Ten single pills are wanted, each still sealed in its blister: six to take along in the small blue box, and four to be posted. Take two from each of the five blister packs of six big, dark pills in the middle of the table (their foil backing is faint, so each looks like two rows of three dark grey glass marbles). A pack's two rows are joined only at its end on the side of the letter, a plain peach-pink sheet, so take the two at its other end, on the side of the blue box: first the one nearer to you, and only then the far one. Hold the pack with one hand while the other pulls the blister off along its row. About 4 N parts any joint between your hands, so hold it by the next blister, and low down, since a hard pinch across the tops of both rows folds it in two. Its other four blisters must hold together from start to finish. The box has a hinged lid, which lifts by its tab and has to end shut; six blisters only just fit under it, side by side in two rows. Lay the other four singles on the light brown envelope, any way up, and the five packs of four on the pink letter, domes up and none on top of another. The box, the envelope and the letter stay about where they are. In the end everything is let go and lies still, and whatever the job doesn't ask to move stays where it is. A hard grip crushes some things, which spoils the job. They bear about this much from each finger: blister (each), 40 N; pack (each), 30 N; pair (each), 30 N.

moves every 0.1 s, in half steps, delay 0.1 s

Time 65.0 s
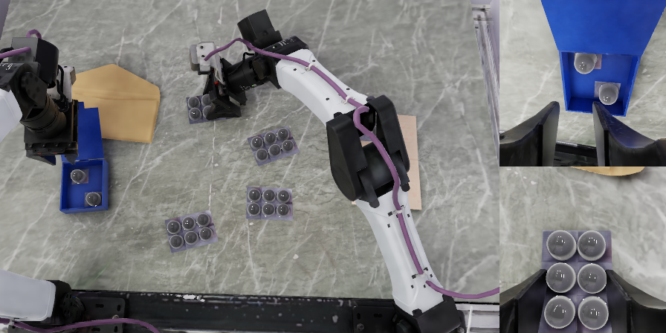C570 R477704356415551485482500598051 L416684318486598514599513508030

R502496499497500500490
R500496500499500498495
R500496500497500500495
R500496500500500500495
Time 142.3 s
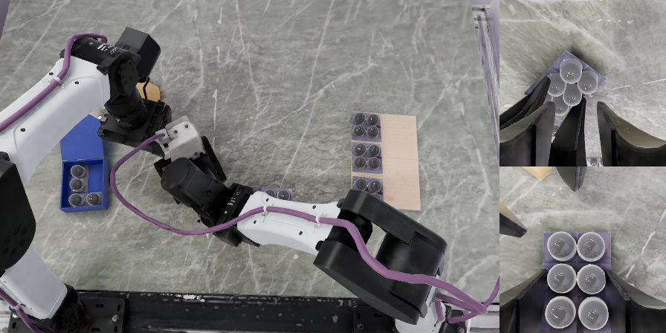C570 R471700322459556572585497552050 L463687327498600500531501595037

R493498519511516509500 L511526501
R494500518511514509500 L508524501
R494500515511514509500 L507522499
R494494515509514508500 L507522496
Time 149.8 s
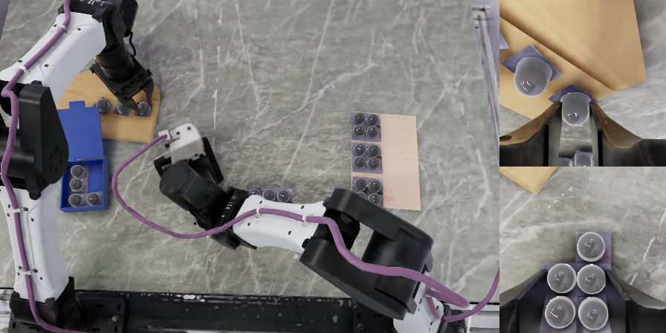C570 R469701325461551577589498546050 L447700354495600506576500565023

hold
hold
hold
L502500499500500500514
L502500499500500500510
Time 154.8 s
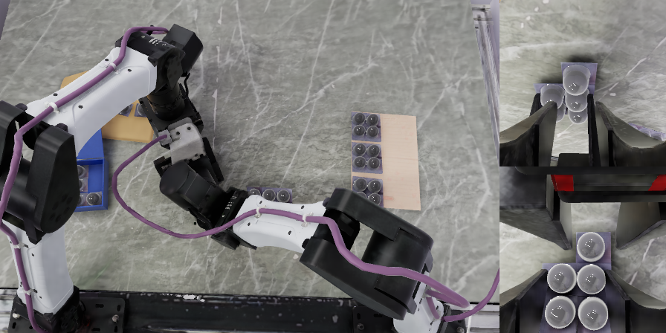C570 R470701325461551577589498546050 L471694329499600501589500545034

L499532498
L500532500
L501534502
L500536500
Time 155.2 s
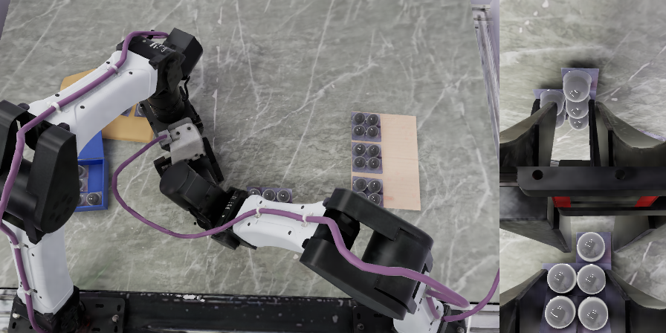C570 R470701325461551577589498546050 L471696329500600501589500545034

L500532500
L499532498
L499530498
L497530497
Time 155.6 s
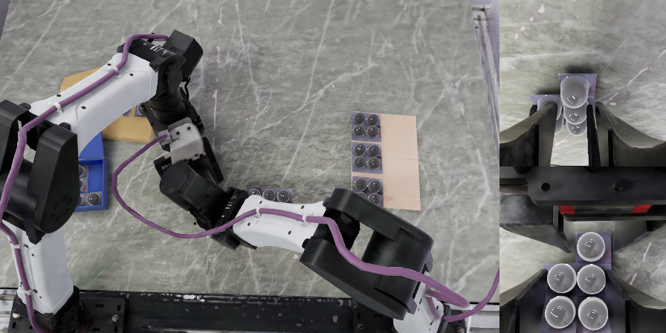C570 R470701325461551577589498546050 L471698329500600503589499545034

L497530497
L497528497
L496528495
L496528495495502504500
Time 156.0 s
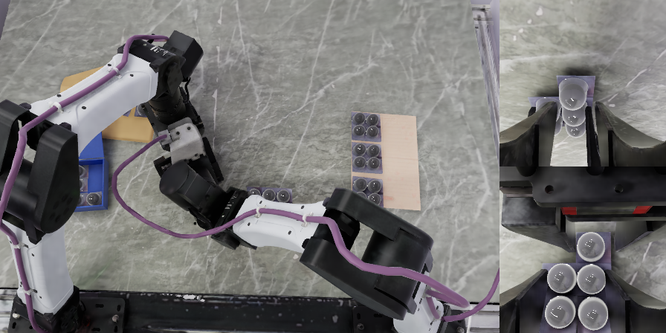C570 R470701325461551577589498546050 L471698330500600503589498545034

L496528495495502504500
L498526494495502504500
L498520494
L497510497
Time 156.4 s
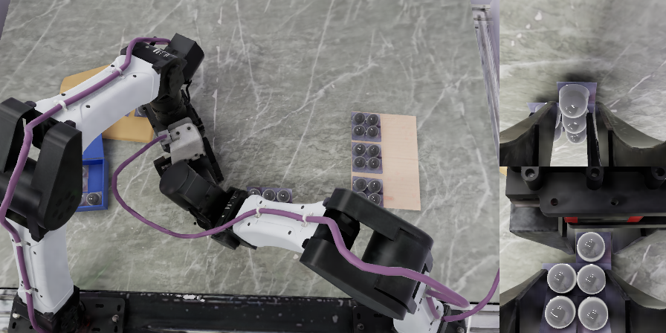C570 R470701325461551577589498546050 L471700329500600502589500545034

hold
hold
hold
L498498501500500500494
L498498501500500500494
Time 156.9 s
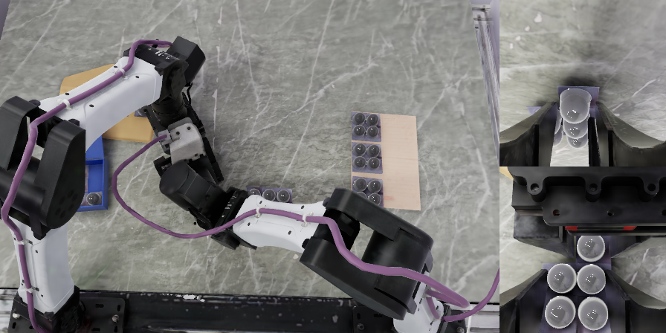C570 R470701325461551577589498546050 L471701329499600501589500545033

L498498501500500500488
L498498501500500500488
L497498505500500500488
L493498511500500500489
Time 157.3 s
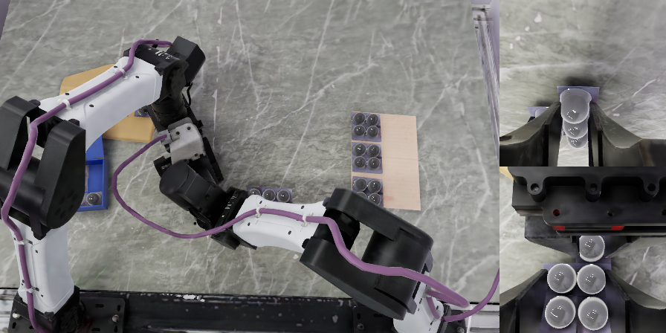C570 R469701325461551577589498546050 L471701329499600501589500545023

L490498519500500500494
L486496527500500500494
L485494536500500500494
L479490546503500500504
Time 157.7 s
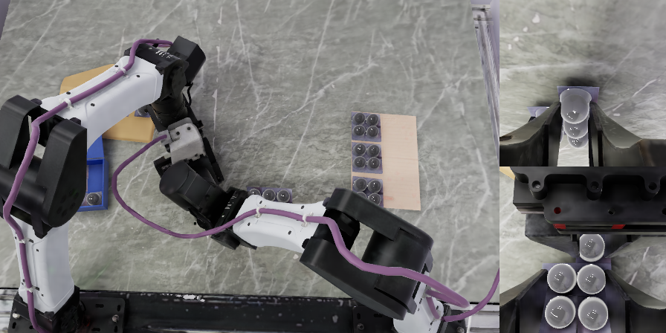C570 R470701325461551577589498546050 L471702329500600498590501544023

L466468544
L454448541508498501500
R505482496 L423426530514506501500
R509462492 L402408511517516499500
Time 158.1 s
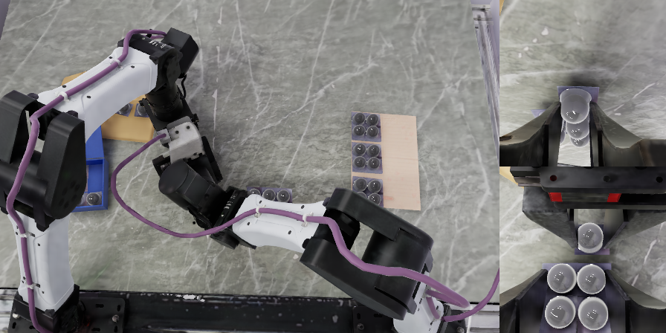C570 R469700325460550577589499546050 L468700331501600497590501544023

R529442494499504498500 L397402489520526496500
R544422500500506500500 L399410473519530495500
R557418502501508502500 L406430466517532496500
R580446506499512498500 L412452464515532496500
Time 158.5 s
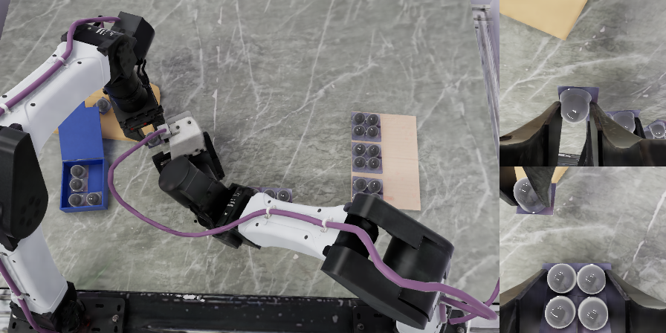C570 R470691324460549577589499546050 L454689331504600505593495537023

R604480512495516494500 L415464464513532494500
R617502515494518490500 L417464470518532493500
R589514509494514490500 L445468484516526492500
R583508506494514492500 L447472484518526490500
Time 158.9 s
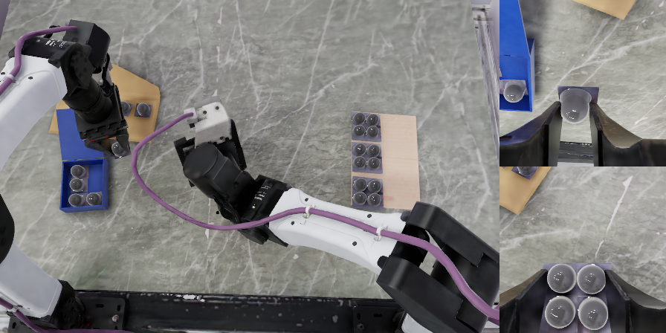C570 R483683327465548580592500540050 L439685324505600506596493526023

R583504509496514495500 L445478481518528490500
R604506512495516494500 L432484471518530490500
R584506510496514495500 L446480482516522492500
R581504510497512497500 L462494492515518493500
